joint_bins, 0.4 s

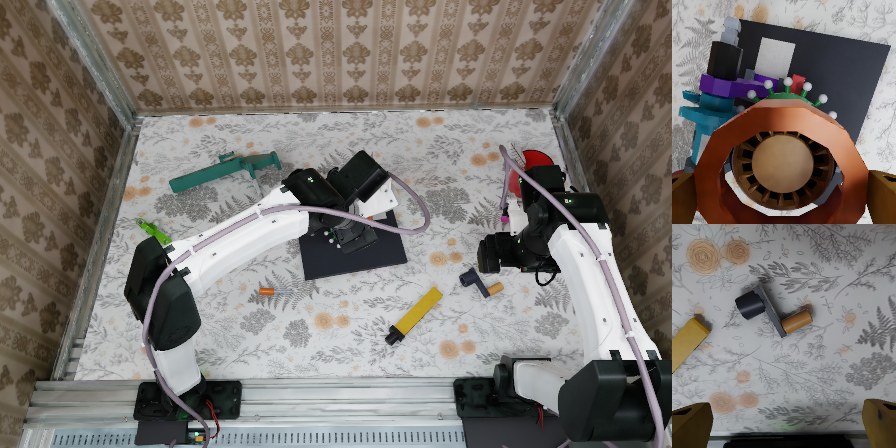R joints -2 68 63 -76 -1 0, 207 -304 167, 14 1 -99, 0 -100 -1, 75. L joints -55 104 95 -55 -15 19, 304 -13 189, 46 -18 -87, -83 -43 -35, 81. Camera -161 0 965, 50 2 -87, 0 -100 -2

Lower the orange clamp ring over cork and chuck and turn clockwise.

128 128 128 128 128 128 205 128 128 126 130 127 128 215
